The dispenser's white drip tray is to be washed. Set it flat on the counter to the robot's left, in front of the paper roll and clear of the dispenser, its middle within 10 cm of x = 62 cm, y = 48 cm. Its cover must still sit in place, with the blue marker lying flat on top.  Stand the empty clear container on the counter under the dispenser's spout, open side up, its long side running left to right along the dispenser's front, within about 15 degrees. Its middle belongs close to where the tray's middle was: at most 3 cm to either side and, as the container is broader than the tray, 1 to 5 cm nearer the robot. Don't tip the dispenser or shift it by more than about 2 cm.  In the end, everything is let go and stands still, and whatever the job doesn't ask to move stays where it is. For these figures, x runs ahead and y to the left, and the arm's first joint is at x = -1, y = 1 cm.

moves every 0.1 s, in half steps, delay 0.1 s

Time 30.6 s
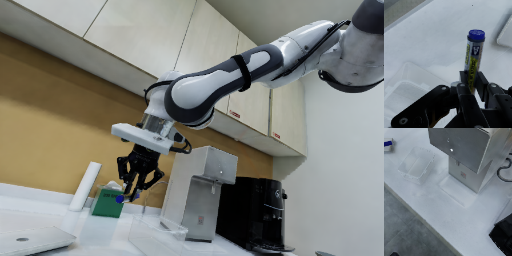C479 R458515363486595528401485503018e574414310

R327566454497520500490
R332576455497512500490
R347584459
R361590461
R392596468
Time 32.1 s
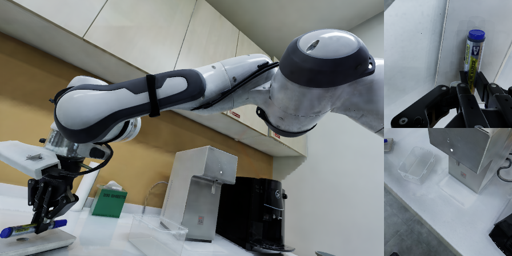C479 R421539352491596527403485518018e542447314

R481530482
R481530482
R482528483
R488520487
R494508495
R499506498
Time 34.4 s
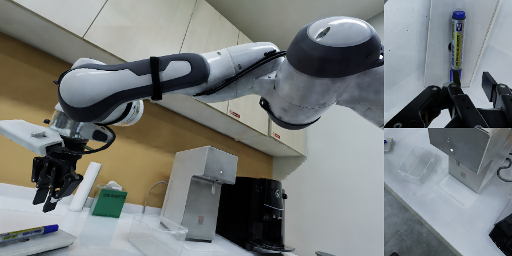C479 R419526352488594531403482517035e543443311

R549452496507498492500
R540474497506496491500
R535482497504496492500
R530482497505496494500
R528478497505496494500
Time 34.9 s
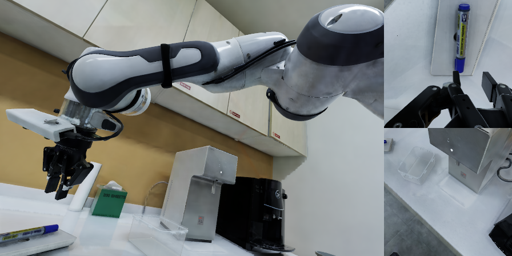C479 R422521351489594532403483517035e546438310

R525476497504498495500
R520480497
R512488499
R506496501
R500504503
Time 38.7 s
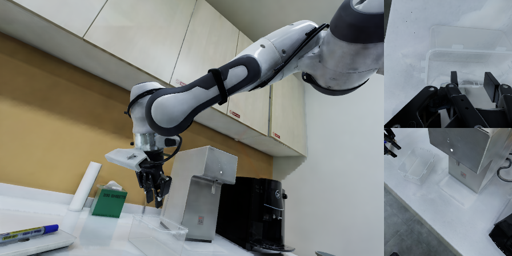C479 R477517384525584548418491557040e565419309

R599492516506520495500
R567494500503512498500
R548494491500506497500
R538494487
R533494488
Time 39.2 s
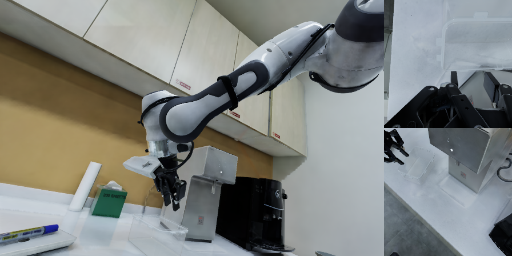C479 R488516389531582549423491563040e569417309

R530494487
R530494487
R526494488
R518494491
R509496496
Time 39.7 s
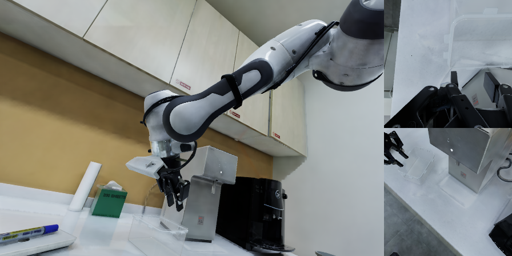C479 R491516388532581548424492564040e570415308

hold
hold
R497504502
R495504504
R495504504
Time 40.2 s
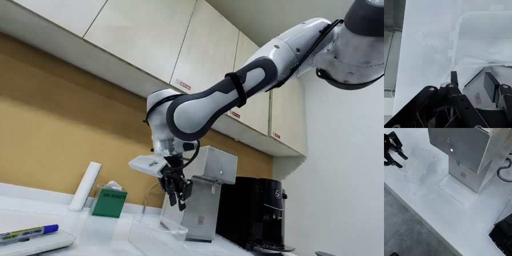C479 R493515387532582548424492564040e572414308

R494504502
R494504502
R494504502
R495504504
R495502504
R495502504
R495500504
R495500504
R495498504
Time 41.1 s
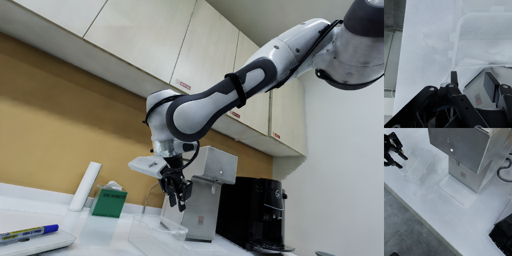C479 R493516387532582548424492564040e572415308

R495498504
R497500502
hold
hold
hold
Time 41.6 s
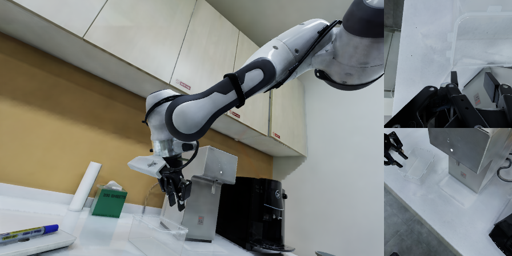C479 R492516387532582548424492564040e571415308

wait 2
R505514496
R511528494
R517554490501502502500
R525576484
R525580484
R523574488
R517562492
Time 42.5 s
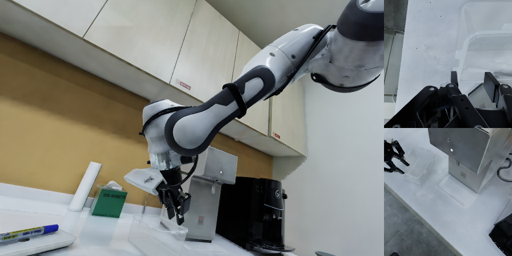C479 R494526386533581548425492565040e569416309

R514552495
R509542496
R509534496
R508522497
R508512497
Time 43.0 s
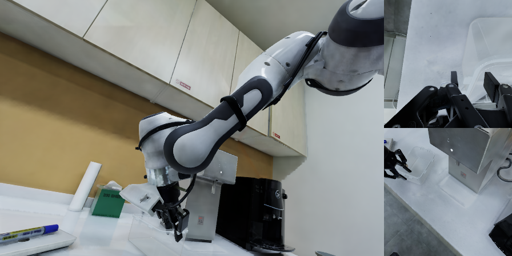C479 R495534385533581548425492565040e566418310

R508506497
R508502497
R508502497
R509502496
R509500496
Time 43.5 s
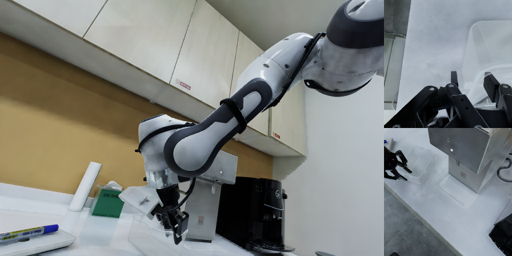C479 R495536386532581548425491565040e566419311

R506496495
R505492496
R502492496
R502492496
R500496497
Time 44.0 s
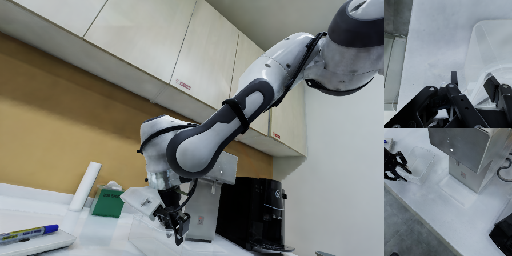C479 R496536385532582548425491565040e567418310

hold
hold
hold
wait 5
R500502503499502498460
R500502503499502498460
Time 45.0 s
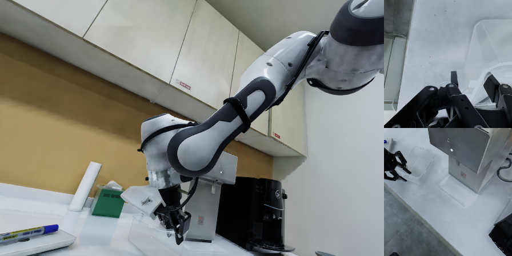C479 R496535385532582548425491565038e567418310

R498502501499502498463
R498504501499502498473
R497504500499502498482
R497504500499502498486
R497496500499502498486
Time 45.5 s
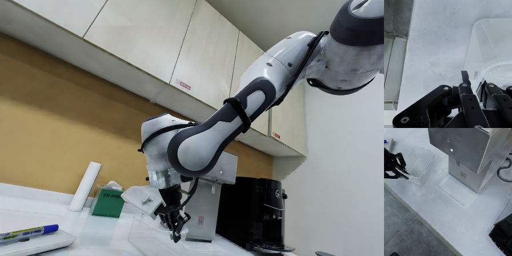C479 R496535385532582548425491565014e567418310

R497488500499502498486
R504468502
R509448506
R515438506
R520434507
R518448501
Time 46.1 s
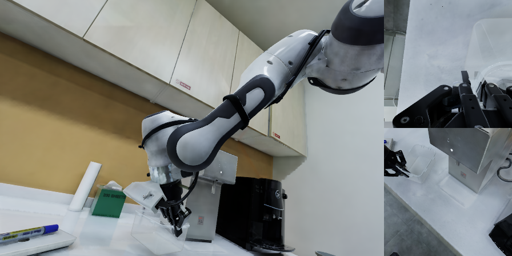C479 R497531387533581549425491566014e568417310

R515464496
R512480493
R511488492
R511492492
R511494494
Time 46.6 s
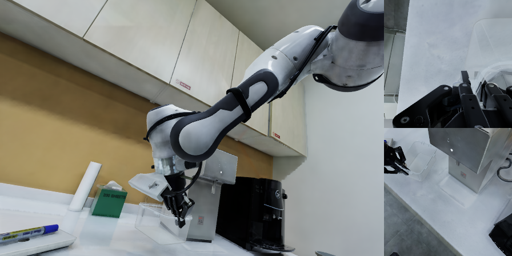C479 R497526387533581548425491566014e571415309

R508496497
R506498498
hold
hold
R497502500
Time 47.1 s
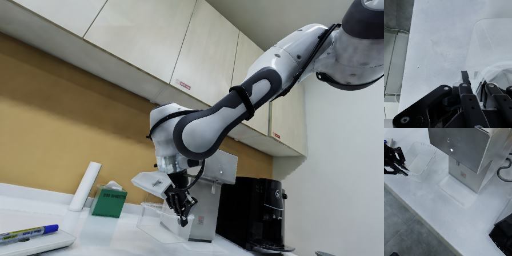C479 R499525387533581548425492566014e572414308

R496502501
R496502501
R496502501
R497502502
R497502502
R497502502
R497502502
R497502502
R497502502
R497502502
R497502502
hold
R505502506501492502490
R514502512501486502490
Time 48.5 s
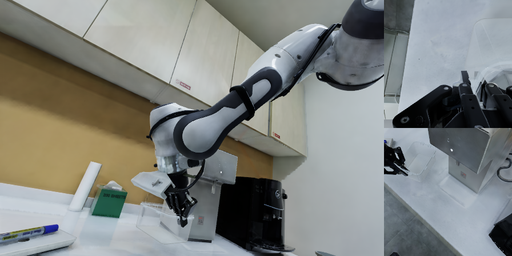C479 R499525387533582548425492566014e573414309

R540500527502470499490
R567494540503454498490
R592488554503440498490
R610484558502430499490
R616484556502424499490
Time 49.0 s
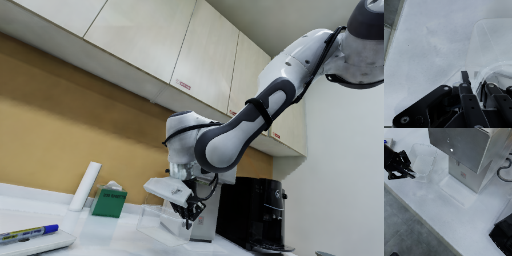C479 R504527394521582554412491547014e579412309

R614484553502420499490
R607486550500420497490
R598488552500420497490
R595492564500422497490
R592498574502426496490
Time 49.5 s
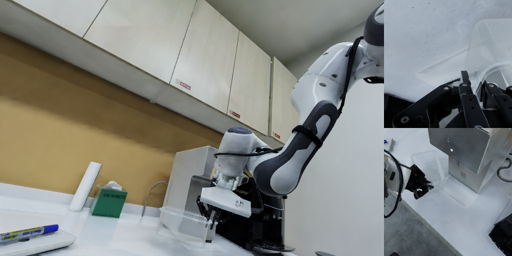C479 R523526408492582557401490501014e594407310

R569500556503446498490
R551510549502458496490
R537514547502466496490
R527524540501470494490
R528530534501476494490
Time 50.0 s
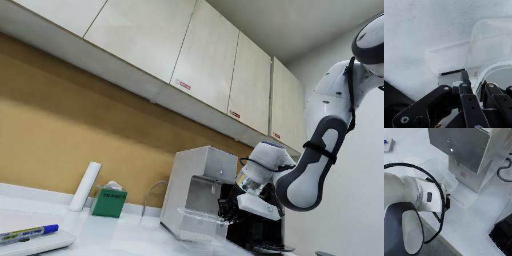C479 R536525420475581553405490470014e599407315

R525530527499480496490
R519518523499482498490e549512546
R513500525498484501490e561510539
R528504551500478503490e592524564
R544512582501470502490e624544590
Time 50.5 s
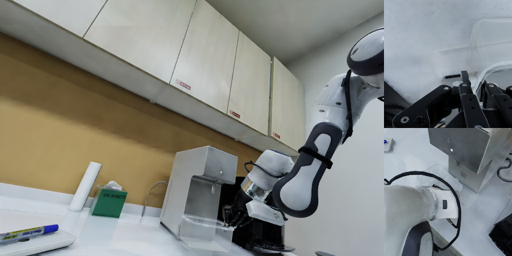C479 R540529424471582549409492460014e604410322

R544526589501474502490e612552597
R537536590500480503490e592556596
R516538568499488506490
R494538539498492504490
R479528518498494501490
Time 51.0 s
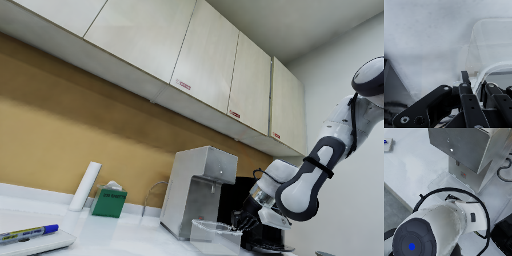C479 R550533435466581547413492451014e617415332

R478518511
R484508509
R489504508
R493504508
R494504509
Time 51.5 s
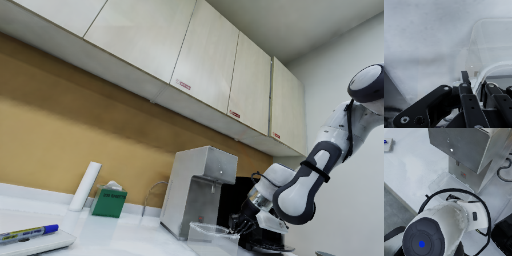C479 R548535436464582546414491449014e618417336

R494504509
R495504506
R495504504
R498504501
hold
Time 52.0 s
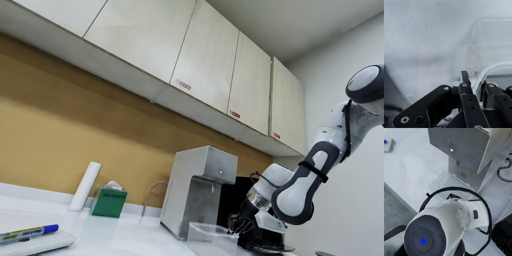C479 R547535437464581546414492449014e617417337

R502504499
R502504499
R502504499
R500504497
R500504497498502501526
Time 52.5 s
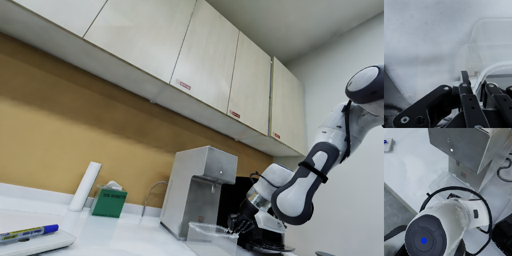C479 R547535438464581546415492448014e617418337

R500504497498502501526
R500504497498500501526
R500502497500500500517
R505484494500500500508
R510470490
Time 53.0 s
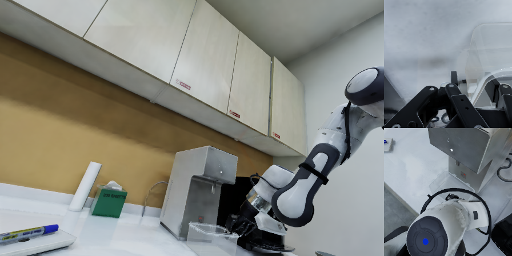C479 R547537437464582545415491449040e618418337

R517440482
R525422474
R530416473
R530420473500500493500
R527452475498500491500
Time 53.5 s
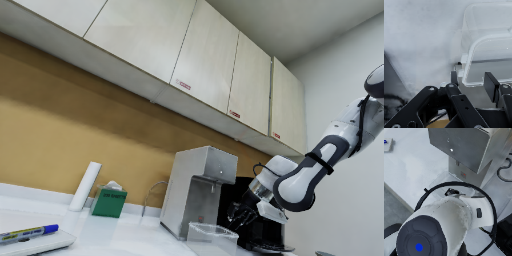C479 R547525437461580546415488449040e626416332

R518480477498498491500
R514500479498498491500
R511504482498498491500
R512504486500500493500
R512500489500500493500
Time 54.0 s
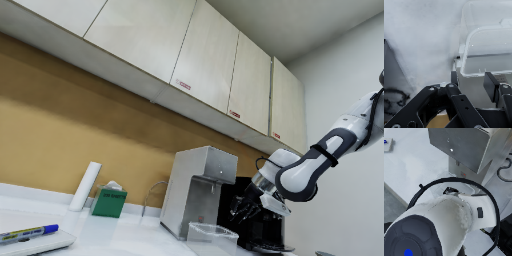C479 R549520435462580546415489449040e630414327

R512500493500500493500
R509498496
R506498498
hold
hold
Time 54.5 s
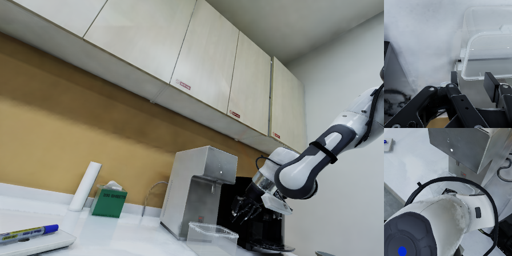C479 R550520433464582545415491448040e628413325

hold
hold
hold
hold
hold
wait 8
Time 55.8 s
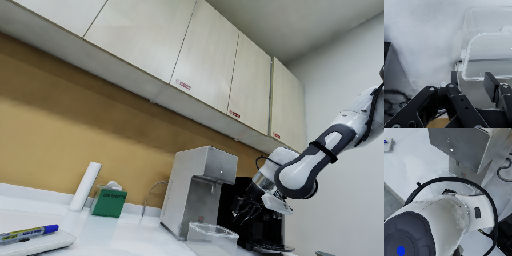C479 R550520433465582545415492449040e628412325

done
